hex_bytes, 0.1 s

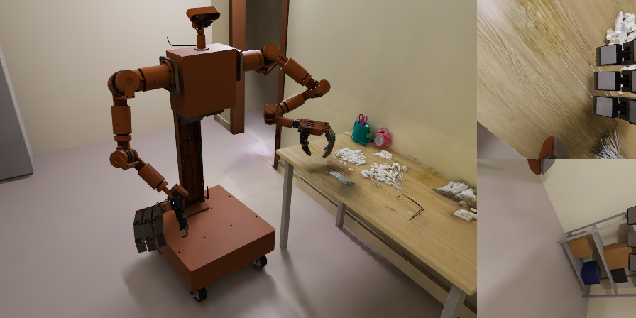R -255 970 1148, 46 80 -38, 70 -6 71, 114, tips -129 -30 147, -226 -162 111, -205 -196 107, -176 -221 95. L 407 921 1790, -22 97 -10, 82 24 52, 69, tips -135 55 132, -161 132 128, -139 161 124, -112 184 112. Base. Camera 987, 0 47 88, 100 0 0

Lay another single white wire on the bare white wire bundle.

80080080080080080000080080080080080080080080080080080080080B80D8647FC80D7FD704800800800800800800800800800800800800800800800
